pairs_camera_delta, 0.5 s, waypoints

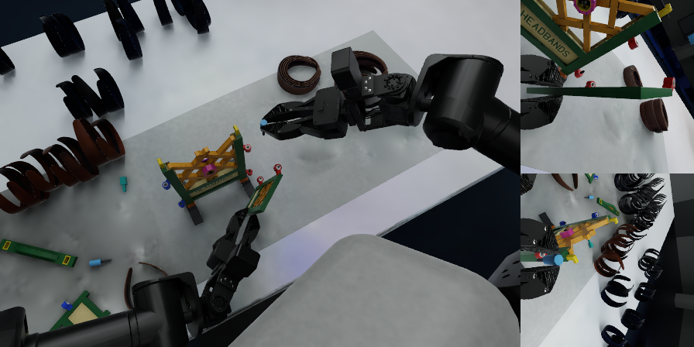R 13 -103 650, -86 6 51, 15 -91 37, 14. L -27 98 764, 28 -63 72, 85 52 12, 10. Camera 872, 0 -38 -93

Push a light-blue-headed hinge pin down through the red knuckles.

R: position x=+0 y=+0 z=+0 rotation rx=+0.0 ry=-0.1 rz=+0.0 grip=-14 | L: position x=+11 y=-15 z=+7 rotation rx=-5.5 ry=+4.4 rz=-19.9 grip=-10
